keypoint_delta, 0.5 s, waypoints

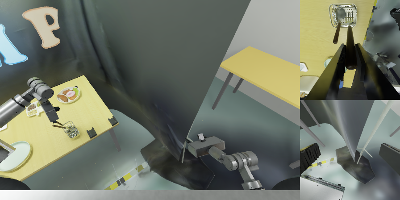R 266 814 407, -19 68 71, 96 0 26, 96. L -614 754 503, -17 98 -7, 69 7 -72, 14. Base. Camera 1026, -1 75 66, 100 1 0

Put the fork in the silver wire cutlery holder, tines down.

R500500500500500500500499500 L501565499487498507506500487 B500500501
